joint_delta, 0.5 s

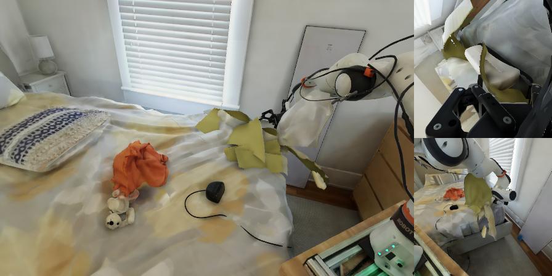R joints -14 68 -8 -73 91 120 165, 784 -78 86, 56 68 -47, -64 -1 -77, 63. Camera -68 646 712, 75 -35 -56, -40 -91 4

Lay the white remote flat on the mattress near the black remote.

R506448510406575552408467
